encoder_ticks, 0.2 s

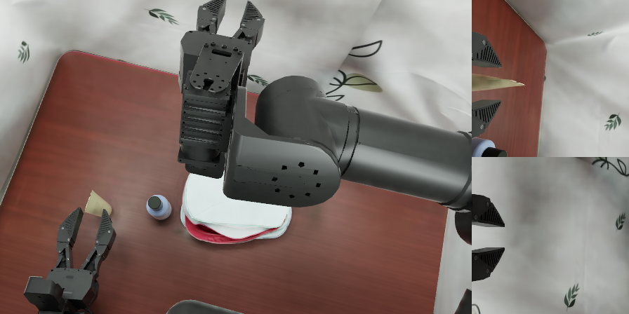R joints -107 -15 80 -104 39 -6 98, 512 100 445, 85 5 -52, -5 100 3, 29. L joints 82 19 7 -140 16 -20 19, 215 313 101, 93 17 -33, 18 -98 0, 45. Camera 156 7 1018, 26 7 -96, 25 -97 0
832,1879,2953,867,2497,1976,3164,29,2985,2261,2130,461,2233,1817,2270,45

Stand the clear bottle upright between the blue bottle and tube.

832,1879,2953,867,2497,1976,3164,30,3002,2262,2126,455,2234,1809,2271,51
